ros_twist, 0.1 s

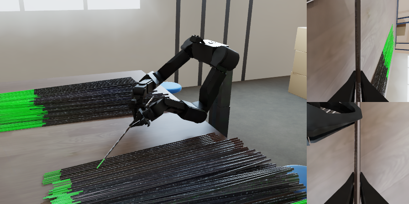R 527 120 99, 28 42 -86, 83 -55 0, 9. L 578 207 108, 80 -24 -55, 47 -32 82, 8. Camera 987 1688 805, -32 -88 -34, -94 34 0

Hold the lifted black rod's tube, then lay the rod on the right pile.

right_twist: {linear: {x: 0.000, y: 0.000, z: 0.000}, angular: {x: 0.00, y: 0.00, z: 0.00}}
right_gripper: {position: 0.000}
left_twist: {linear: {x: 0.000, y: 0.000, z: 0.000}, angular: {x: 0.00, y: 0.00, z: 0.00}}
left_gripper: {position: 0.000}
